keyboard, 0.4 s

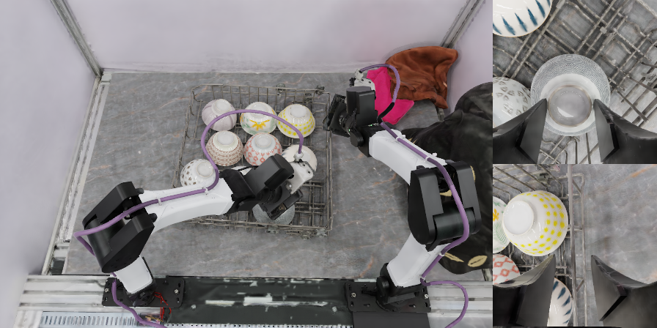R 236 861 602, -8 63 77, 96 27 -11, 42. L 67 885 371, 51 79 35, 52 5 -85, 52. Camera 978, -2 88 48, 100 2 0

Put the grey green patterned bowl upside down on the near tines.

R> d26 r42 s34 i1 z42 L> f13 s1 x39
